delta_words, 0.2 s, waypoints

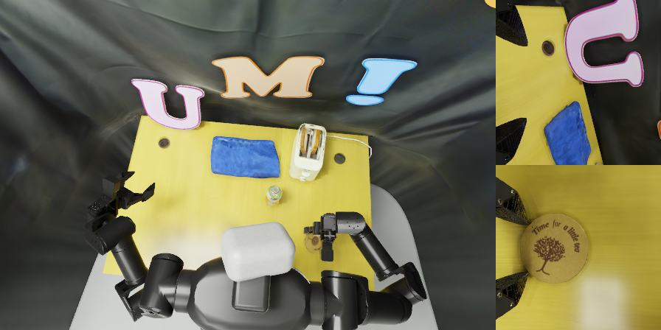R 319 1378 164, 0 100 2, -100 0 8, 64. L -399 1134 355, 38 56 73, 88 1 -47, 92. Camera 1384, 1 94 34, 100 -1 0

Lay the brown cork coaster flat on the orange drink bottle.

R right 0 close 12
